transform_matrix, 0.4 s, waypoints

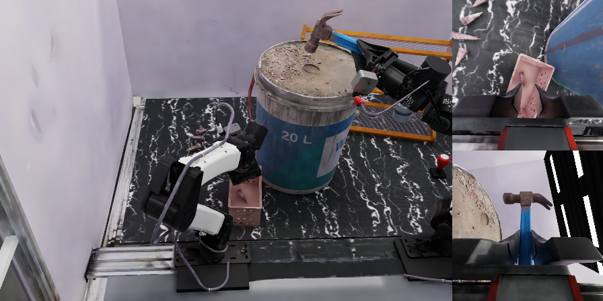R 221 -50 483, 62 72 29, -15 -26 95, 25. L 210 208 88, 67 1 -74, 25 -94 22, 31. Camera -738 297 997, 76 -3 -65, -4 -100 0
right matrix: -0.767 -0.148 0.625 0.221 0.640 -0.260 0.723 -0.050 0.055 0.954 0.294 0.483; gripper: 0.025
left matrix: 0.700 0.254 0.668 0.210 0.337 -0.942 0.005 0.208 0.630 0.221 -0.745 0.088; gripper: 0.031

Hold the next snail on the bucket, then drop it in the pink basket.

right matrix: -0.765 -0.145 0.628 0.221 0.642 -0.254 0.723 -0.049 0.055 0.956 0.287 0.481; gripper: 0.000
left matrix: 0.593 0.514 0.620 0.236 0.634 -0.772 0.033 0.231 0.496 0.374 -0.784 0.123; gripper: 0.032
